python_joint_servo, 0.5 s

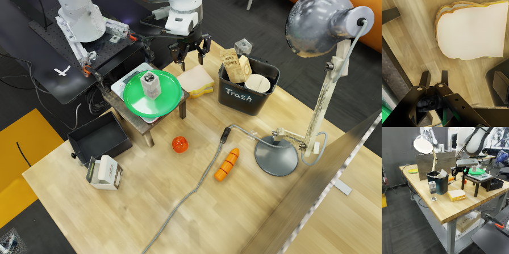R joints -5 8 15 -141 -16 156 46, 509 92 157, 14 -5 -99, 40 92 1, 61. Camera 892 -335 805, -31 34 -89, 74 67 0
arm.servo_j([-0.087, 0.144, 0.267, -2.455, -0.280, 2.719, 0.803])
arm.gripper.move(0.061)

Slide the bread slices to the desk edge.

arm.servo_j([-0.070, 0.229, 0.245, -2.407, -0.325, 2.743, 0.843])
